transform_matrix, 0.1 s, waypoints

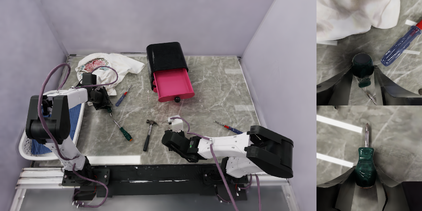R 168 -85 20, 67 20 -72, 29 -96 1, 34. L 365 260 24, 43 -18 -89, 25 -92 31, 36. Camera -123 9 860, 50 -2 -86, -2 -100 2
right matrix: 0.683 0.290 0.670 0.168 0.214 -0.957 0.196 -0.085 0.698 0.010 -0.716 0.020; gripper: 0.034
left matrix: 0.868 0.254 0.426 0.365 0.356 -0.917 -0.179 0.260 0.345 0.307 -0.887 0.024; gripper: 0.036

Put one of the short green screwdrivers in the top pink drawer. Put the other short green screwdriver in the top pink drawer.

right matrix: 0.686 0.300 0.662 0.168 0.225 -0.954 0.199 -0.085 0.692 0.012 -0.722 0.035; gripper: 0.000
left matrix: 0.869 0.251 0.426 0.365 0.353 -0.919 -0.178 0.260 0.346 0.305 -0.887 0.039; gripper: 0.000
